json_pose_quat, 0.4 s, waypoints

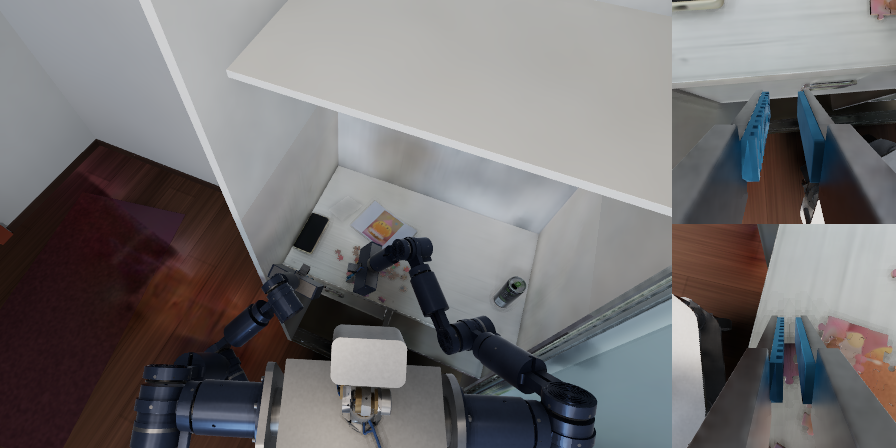R 468 28 35, 5 46 -89, 99 -13 -1, 7. L 445 169 70, 43 -21 -88, -43 -90 1, 17. Camera -83 37 1326, 51 3 -86, 5 -100 -1
{"right": {"position": [0.468, 0.028, 0.035], "rotation": [0.161, -0.732, -0.638, -0.177], "gripper": 0.007}, "left": {"position": [0.445, 0.169, 0.070], "rotation": [0.057, 0.945, -0.213, 0.241], "gripper": 0.017}}

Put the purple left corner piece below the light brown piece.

{"right": {"position": [0.489, 0.048, 0.036], "rotation": [0.126, -0.824, -0.516, -0.199], "gripper": 0.000}, "left": {"gripper": 0.016}}
